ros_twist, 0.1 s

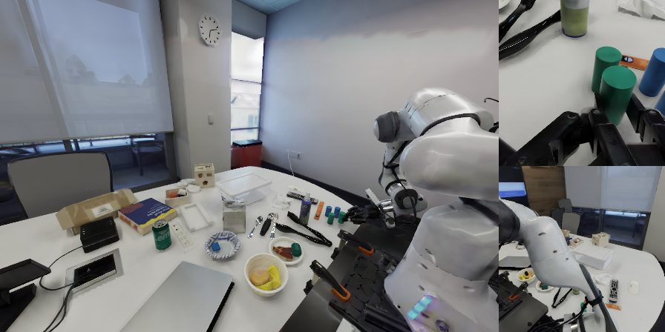R 295 -428 46, 75 48 -47, 55 -83 4, 29. Camera 85 490 611, 68 -65 -34, -68 -73 4

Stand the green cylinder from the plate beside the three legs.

twist: {linear: {x: 0.001, y: 0.000, z: -0.031}, angular: {x: 0.00, y: 0.00, z: 0.00}}
gripper: {position: 0.000}
